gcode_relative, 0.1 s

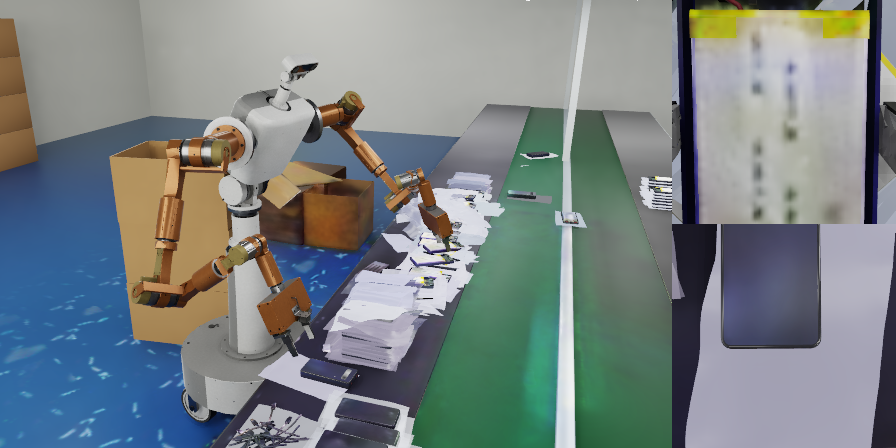R 612 -537 90, 42 4 -90, 9 -100 0, 84. L 705 246 105, 26 25 -93, 71 -70 1, 63. Base. Camera 1344 -1642 896, -47 82 -34, 87 50 0

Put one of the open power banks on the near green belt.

T2 G91 G1 X-0.7 Y0.7 Z4.1 A0.3 B0.1 C0.0 S46.0
